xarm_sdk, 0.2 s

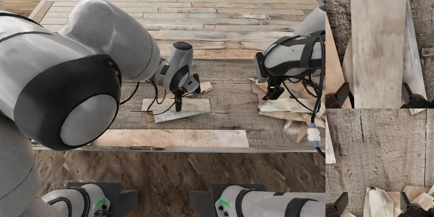R 451 -445 152, -1 -8 -100, 100 -9 0, 90. L 459 -78 3, -13 -4 -99, -99 3 13, 90. Camera 72 4 706, 46 0 -89, 1 -100 0
right.set_servo_cartesian([450.6, -444.5, 152.3, 180.0, 4.5, 84.8])
right.set_gripper_position(850)
left.set_servo_cartesian([459.3, -78.2, 3.2, 172.8, -2.7, -91.2])
left.set_gripper_position(850)

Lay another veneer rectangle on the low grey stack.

right.set_servo_cartesian([450.5, -444.5, 152.2, 180.0, 4.4, 84.8])
right.set_gripper_position(847)
left.set_servo_cartesian([458.9, -76.9, 3.5, 172.4, -2.8, -91.2])
left.set_gripper_position(610)
